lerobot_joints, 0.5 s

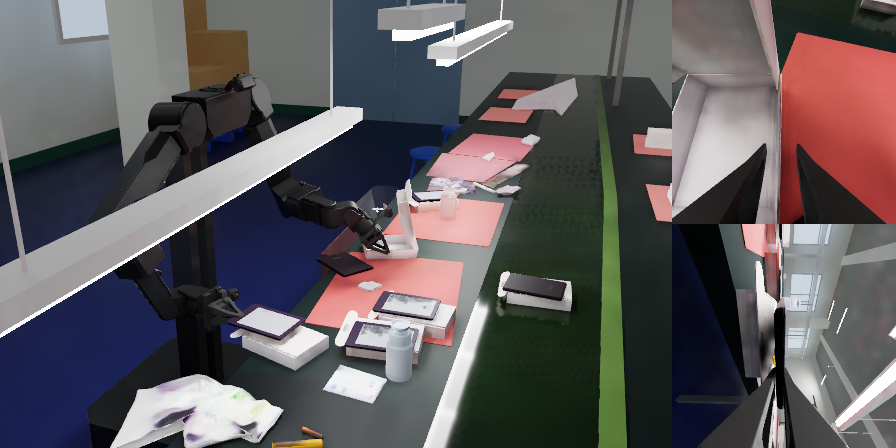R joints -4 60 80 -81 55 -65 62, 280 -407 55, 99 -15 -2, 2 0 100, 8. L joints 19 -10 -39 85 12 60 -56, 482 179 42, 62 28 -73, 40 -92 0, 33. Camera 1007 -1658 821, -33 88 -34, 94 35 0
{"right_j1.pos": -3.8, "right_j2.pos": 60.4, "right_j3.pos": 79.7, "right_j4.pos": -80.7, "right_j5.pos": 55.5, "right_j6.pos": -64.9, "right_j7.pos": 62.2, "right_grip.pos": 8, "left_j1.pos": 19.3, "left_j2.pos": -10.1, "left_j3.pos": -38.9, "left_j4.pos": 85.1, "left_j5.pos": 11.8, "left_j6.pos": 59.9, "left_j7.pos": -55.8, "left_grip.pos": 33}

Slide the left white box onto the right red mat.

{"right_j1.pos": -3.8, "right_j2.pos": 60.4, "right_j3.pos": 79.7, "right_j4.pos": -80.7, "right_j5.pos": 55.5, "right_j6.pos": -64.9, "right_j7.pos": 62.2, "right_grip.pos": 0, "left_j1.pos": 20.0, "left_j2.pos": -11.3, "left_j3.pos": -39.8, "left_j4.pos": 88.3, "left_j5.pos": 9.5, "left_j6.pos": 61.1, "left_j7.pos": -59.3, "left_grip.pos": 35}
